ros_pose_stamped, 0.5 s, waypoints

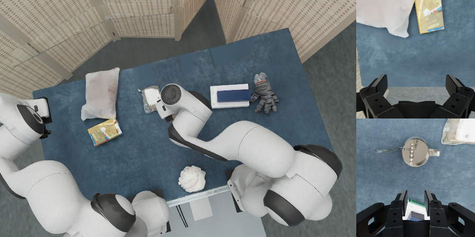R 386 -41 208, 3 -18 -98, 98 19 0, 26. L 454 514 304, 0 -1 -100, -100 -1 0, 85. Camera 164 51 1352, 16 -4 -99, -26 -97 0
right_pose: {position: {x: 0.3857, y: -0.0409, z: 0.2078}, orientation: {x: 0.635, y: 0.767, z: -0.058, w: 0.068}}
right_gripper: {position: 0.0261}
left_pose: {position: {x: 0.4537, y: 0.5142, z: 0.3043}, orientation: {x: 0.709, y: -0.705, z: 0.003, w: 0.001}}
left_gripper: {position: 0.0850}

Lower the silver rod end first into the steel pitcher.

right_pose: {position: {x: 0.3852, y: -0.0427, z: 0.2094}, orientation: {x: 0.636, y: 0.766, z: -0.056, w: 0.068}}
right_gripper: {position: 0.0262}
left_pose: {position: {x: 0.4538, y: 0.5143, z: 0.3043}, orientation: {x: 0.709, y: -0.705, z: 0.003, w: 0.001}}
